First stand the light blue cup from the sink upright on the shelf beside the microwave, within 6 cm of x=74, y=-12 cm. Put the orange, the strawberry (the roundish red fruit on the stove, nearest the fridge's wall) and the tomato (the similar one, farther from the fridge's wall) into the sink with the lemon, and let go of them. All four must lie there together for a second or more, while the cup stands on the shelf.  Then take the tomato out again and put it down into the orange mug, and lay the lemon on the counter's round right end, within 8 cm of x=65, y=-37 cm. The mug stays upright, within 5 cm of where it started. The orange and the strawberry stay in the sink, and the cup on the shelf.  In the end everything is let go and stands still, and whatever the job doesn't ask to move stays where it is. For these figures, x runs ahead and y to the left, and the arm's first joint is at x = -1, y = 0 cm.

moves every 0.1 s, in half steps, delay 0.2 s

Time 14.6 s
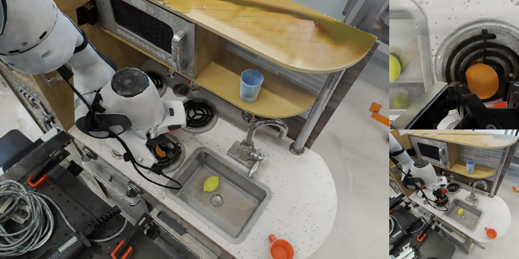C557 R481705365508599511419500559040e430548322

R598468379489500510490
R602494355485500517490
R587540355483500518490
R573576364483498518490
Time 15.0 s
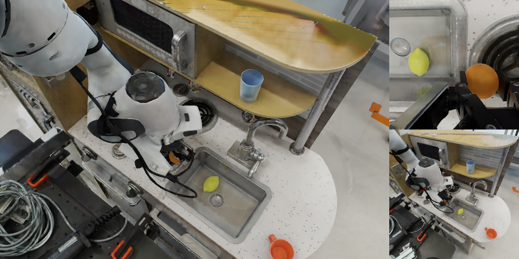C557 R496702353509599508420502560040e435548318

R545602406486498515490e566580486
R526616447489496512490
R511602482492496508490
R503584505495496505490
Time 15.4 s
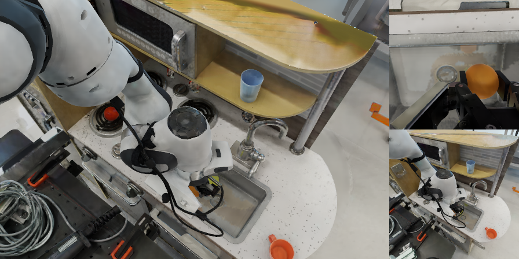C557 R506712334502600502420501560040e445553315

R499558510
R499538510
R502518507
R505508503
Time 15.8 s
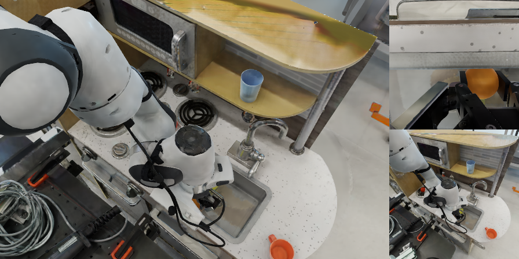C557 R505724334501600500419500559040e448563315

R505500503
R504498501
hold
hold
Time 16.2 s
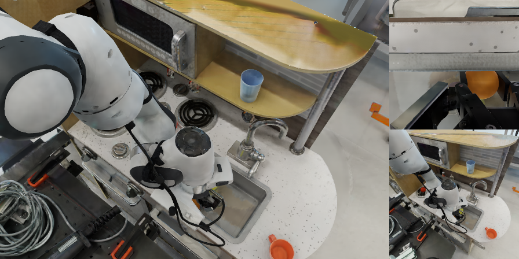C557 R505725334501600500419500559040e448565315

hold
hold
hold
hold
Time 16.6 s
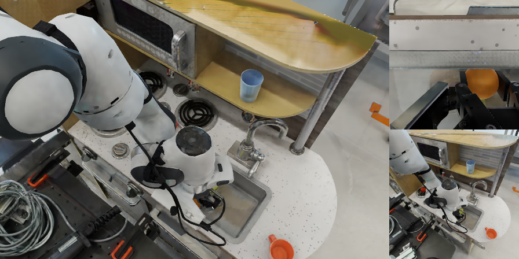C557 R505725334501600500419501558040e448565315

hold
hold
R498498499501500502515
R500498500499500502515
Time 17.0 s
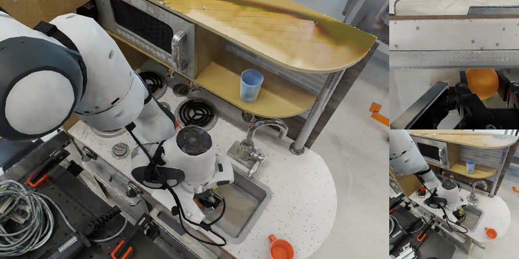C557 R505725334501600500419501559040e449565315

R500498500499500502515
R500498500500500500508
R500476500
R500454500
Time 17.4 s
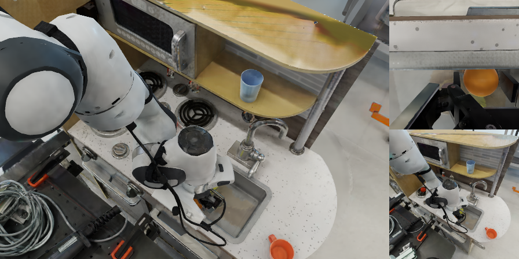C557 R505725334500600500419500559055e449565315

R495412511505502497500
R486376521507504496500
R467362555514508493500
R451360586517510490500
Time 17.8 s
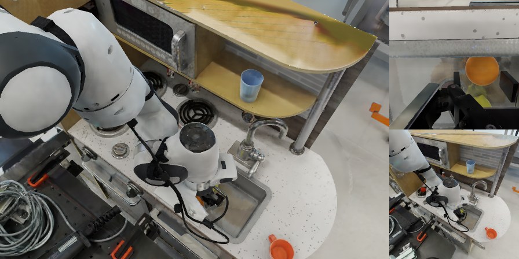C557 R508716337502600502420500560054e447558314

R429380614522514487518
R419402628523516483518
R407420627523516481515
R404432622523518481506
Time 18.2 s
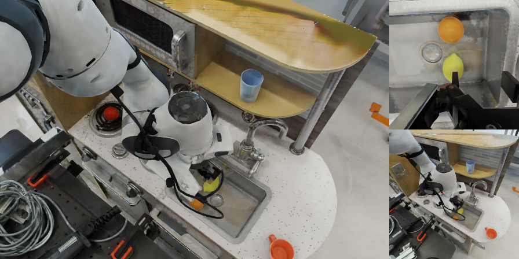C557 R502701354505599513423496563066e442548314

R404442615522518481500
R405448612521518483500
R424474594517514484500
R444500580512512487500
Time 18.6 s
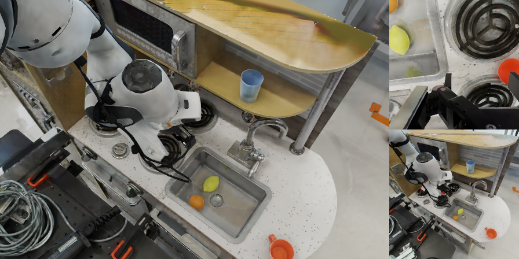C557 R488693376514596525427493568072e436544317

R476522552507510489500
R503540530503510490500
R513538512500508492500
R516528502500508492500
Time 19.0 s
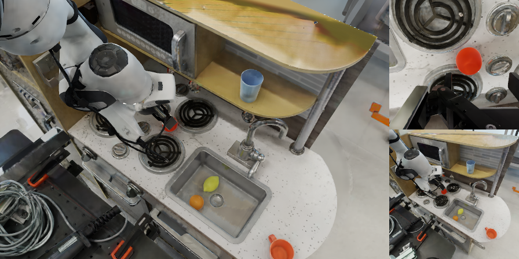C557 R479692387517594529428491569072e432545320

R515516498500506492500
R511506497500506492500
R507504496500506494500
R507502496500506494500
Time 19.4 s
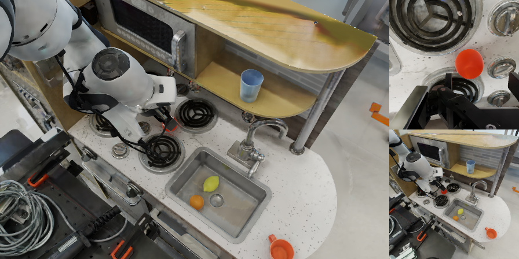C557 R481695388518594529429492570072e432549321

R503504495500504494500
R501504496
R499504498
hold
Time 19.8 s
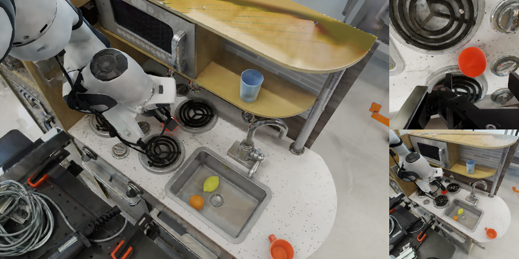C557 R482695387521593529431493572072e432550321

hold
hold
hold
hold
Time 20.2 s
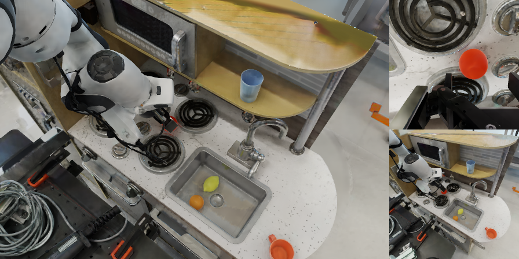C557 R481696387522593529430494572072e431550322

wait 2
R506518508
R514536516
R517554521
R521568524
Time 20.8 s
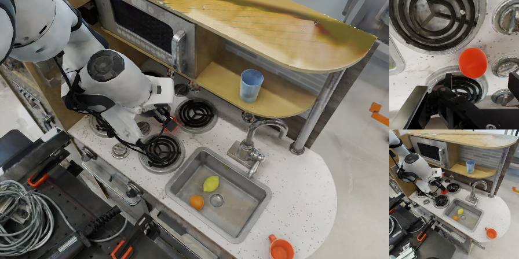C557 R482697388522593529430494571072e432552322

R517566521
R513558520
R508544519
R502532515
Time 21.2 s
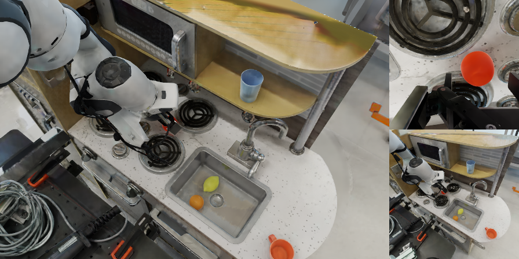C557 R484704389522593529431495572072e432559324

R499522512
R500514508
R498510506
R498508506
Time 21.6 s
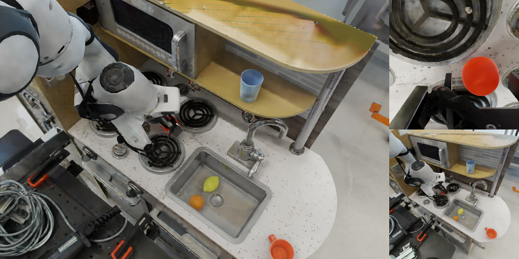C557 R485708390523593529431494572072e432563325

R499506504499498504460
R497506503499498504460
R497506503497498503460
R499504502498498501460
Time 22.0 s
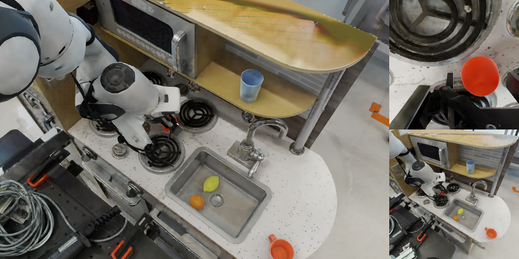C557 R485708391522593529430494572059e432563325

R498502501500500500460
R498500501500500500460
R499480487499502502460
R501458473499502502460
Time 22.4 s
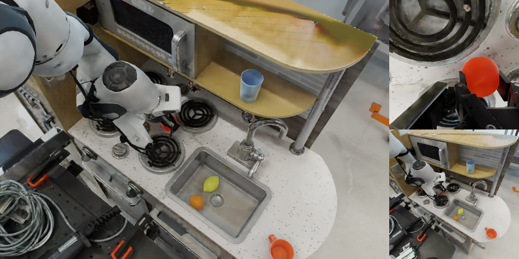C557 R485708391521593529430494571041e431563325

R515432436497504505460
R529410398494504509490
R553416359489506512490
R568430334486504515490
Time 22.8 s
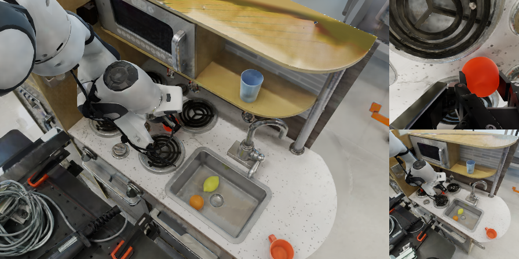C557 R489704385522594527432495573041e434558323

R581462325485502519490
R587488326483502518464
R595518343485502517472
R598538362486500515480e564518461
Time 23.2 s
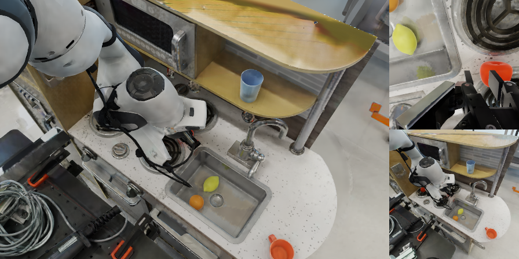C557 R505700361516597519436496577017e442551316

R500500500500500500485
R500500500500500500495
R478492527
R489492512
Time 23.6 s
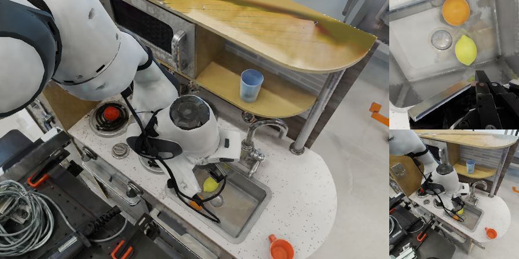C557 R512703351512598515437496578000e447550313

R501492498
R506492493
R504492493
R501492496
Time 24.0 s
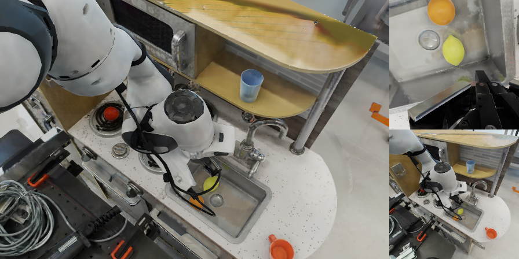C557 R511703353512598516437495577000e445550313

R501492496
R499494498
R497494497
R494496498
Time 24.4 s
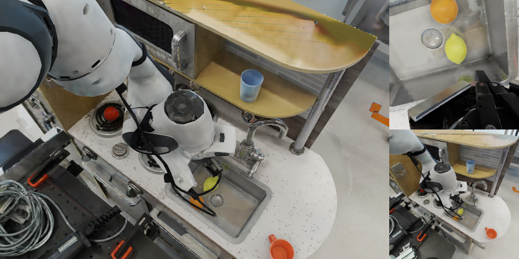C557 R512702353513598515437496578000e445550313

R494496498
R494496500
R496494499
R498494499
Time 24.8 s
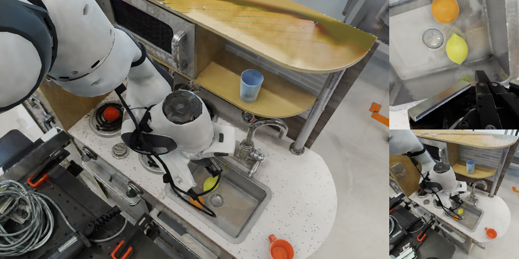C557 R511702353514598515437497578000e445550313

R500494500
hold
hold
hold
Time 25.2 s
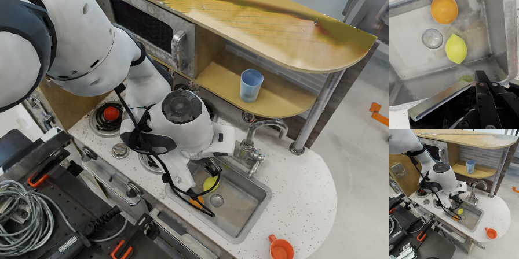C557 R511701353514598516437496578000e446550313

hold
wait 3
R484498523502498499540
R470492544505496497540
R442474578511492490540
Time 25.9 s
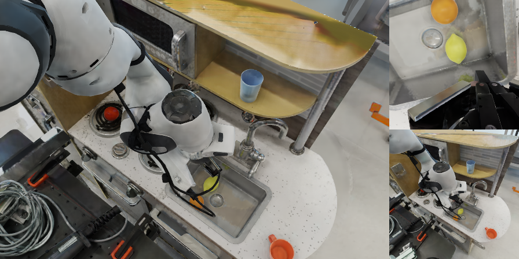C557 R511701353513598516437496578003e445549313

R423456604516488486540
R416452606517488484540
R419454595516488486540
R452480558511492490538
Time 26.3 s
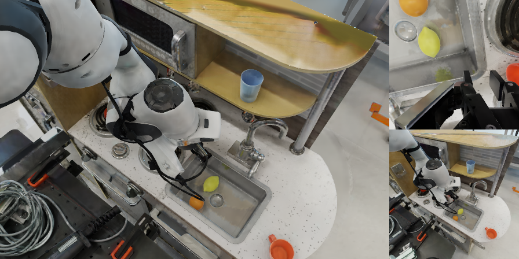C557 R501697368517596523433494574038e444548313

R480506530506496493529
R503518503501500496520
R513522491499502498512
R515522491
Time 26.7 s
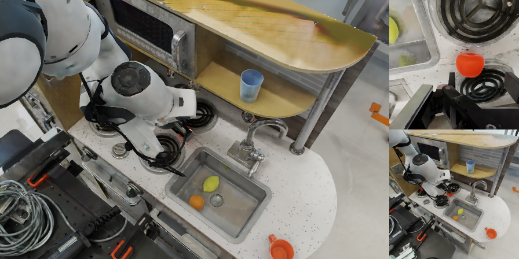C557 R493693377519594530430492571073e444547313

R511520497
R509518498
R509518498
R510516501
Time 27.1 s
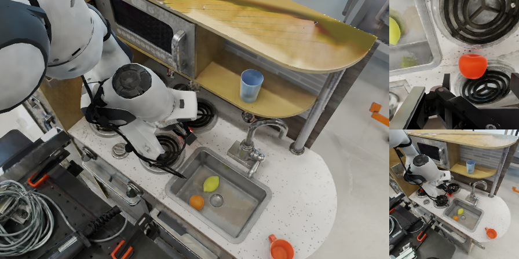C557 R493694376519594529430492571076e445547312

R510512503
R507508504
R505502503
hold
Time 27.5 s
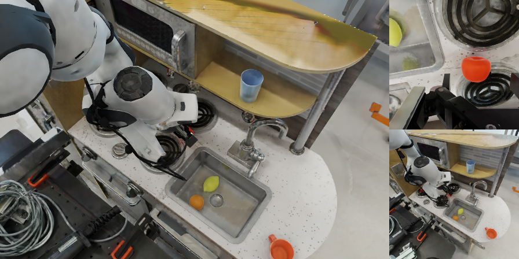C557 R494696376520594529430493571076e445549313

hold
R498496499
hold
R499498496
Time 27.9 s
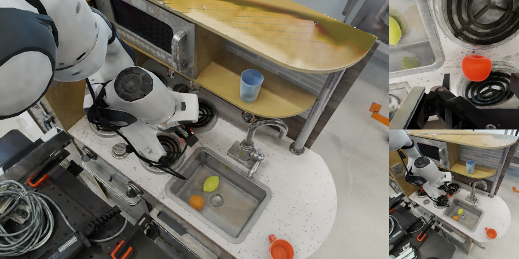C557 R495697376521593529430493571076e445550313

R499498496
R499498496
R499498498
hold
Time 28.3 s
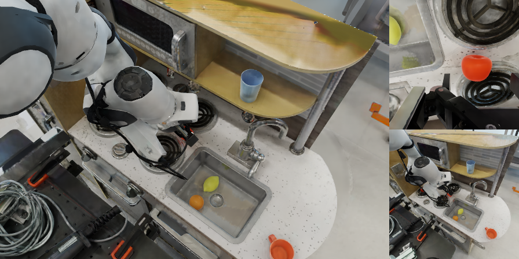C557 R495697376521593529430494571076e445550314

R497498497
R496498499
R496498499
R496498499
R497498497
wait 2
R502516507
R508534519
R510552525
R512568532
R514570533
R515566529
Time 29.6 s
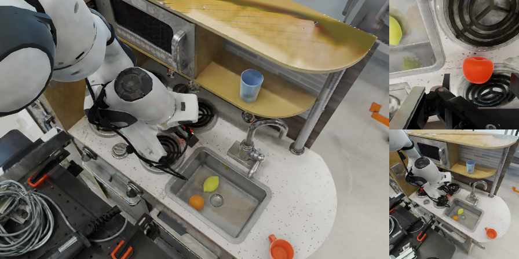C557 R495700377521594528430495571076e444553315

R514554524
R511544521
R510532519
R510524517
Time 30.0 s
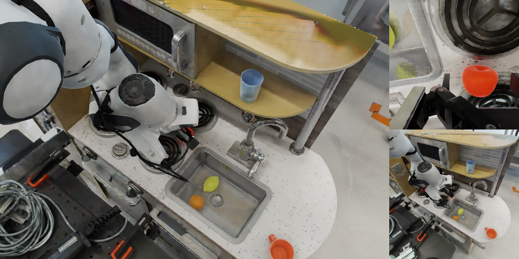C557 R496706378521594527430495571076e444558317

R508520517
R506518516
R507518514
R505518514
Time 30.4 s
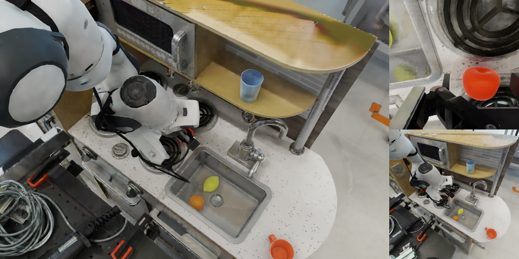C557 R496706379522594528430495571076e444560317

R505518512
R504514507
R503508505
hold
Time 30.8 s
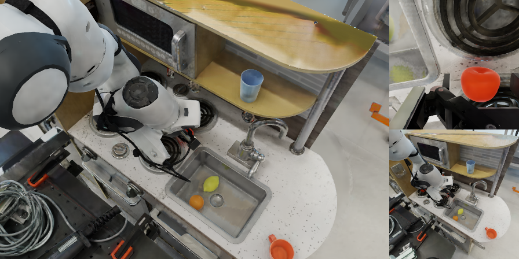C557 R496708380521594528430494571076e444562318

hold
R500496500
R499496498
R499496498
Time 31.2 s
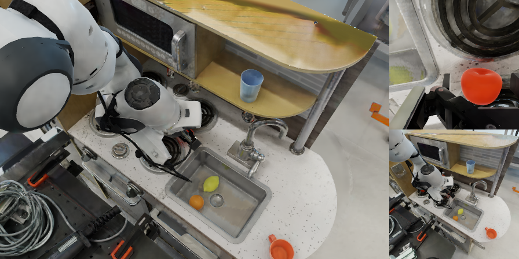C557 R497709381521593529430494571076e445563318

R499496498
R499496498
R499496498
R499496498
R499496498
R499496498
R499496498
R499496498
R497496497
R497498497
R497498497
R497500497
R497500497
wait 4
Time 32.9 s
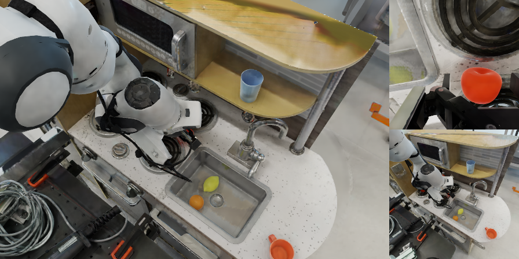C557 R497709380521594529430494571076e445562318

hold
R500500500500500500460
R500498500500500500460
R500498500500500500460
R500498500500500500460
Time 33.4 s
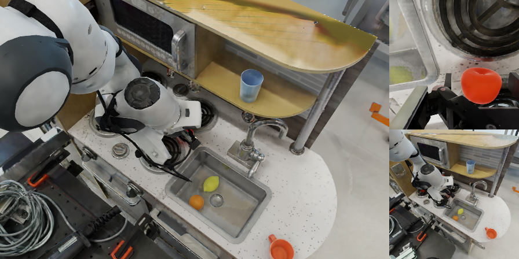C557 R497709380521594529430494571063e445562318

R500498500500500500460
R500500500500500500460
R504482491500500500460
R508464484500498500460
